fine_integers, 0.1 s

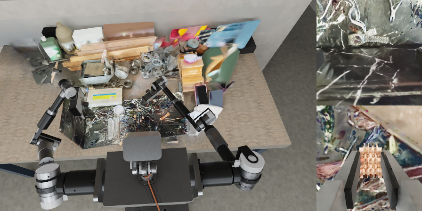R 639 -4 38, 28 14 -95, 61 -79 6, 17. L 475 425 199, -2 1 -100, -100 -4 2, 82. Camera -119 -48 1272, 49 -1 -87, -6 -100 -2
63877,-404,3833,-28946,-10074,-4828,1704,47478,42460,19924,22581,-21724,-358,8200

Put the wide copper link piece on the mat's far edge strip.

64471,-747,2415,-29099,-10133,-4817,0,47479,42432,19923,22585,-21722,-359,8200
